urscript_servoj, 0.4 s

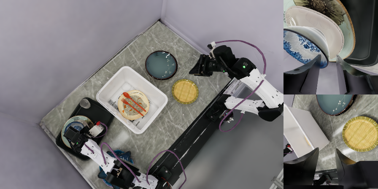R joints -1 58 67 -56 -8 51, 260 -260 257, 68 14 -72, -51 -62 -60, 40. L joints 13 124 100 -48 6 107, 491 435 69, 33 -4 -94, -94 8 -34, 37. Camera 188 232 1119, 21 -22 -95, -72 -69 0
servoj([-0.0217, 1.0155, 1.1733, -0.9822, -0.1479, 0.8924]) # right
rq_move(136) # right
servoj([0.2312, 2.1584, 1.7489, -0.8316, 0.1011, 1.8600]) # left
rq_move(146) # left

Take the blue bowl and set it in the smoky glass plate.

rq_move(137) # right
servoj([0.2601, 1.7959, 1.5705, -0.8928, 0.1431, 1.8755]) # left
rq_move(150) # left
